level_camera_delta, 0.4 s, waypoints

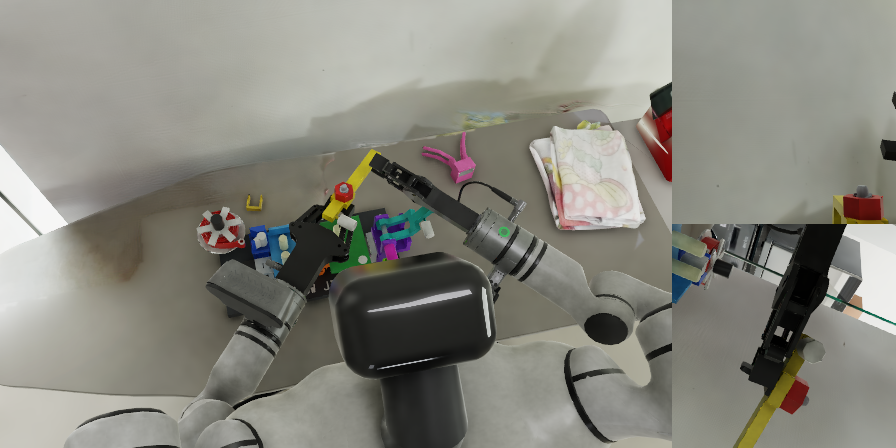R 60 614 415, -83 -13 55, -13 -90 -41, 35. L 4 691 397, 48 0 88, 88 0 -48, 22. Camera 870, 0 88 48, 100 0 0

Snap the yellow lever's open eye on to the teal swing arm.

R497555500452512517499 L500500500500500500478
